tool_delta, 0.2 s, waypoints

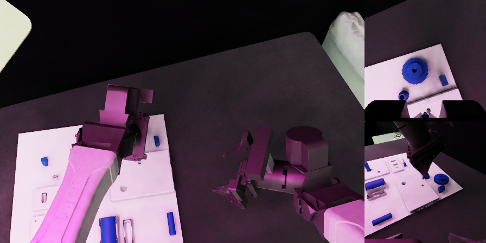R 93 661 217, -86 42 30, 33 0 94, 73. L -105 692 281, 7 87 48, 99 0 -15, 9. Camera 769, 1 89 46, 100 -1 0

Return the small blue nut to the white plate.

R500500500500500500501 L492505506499494502491
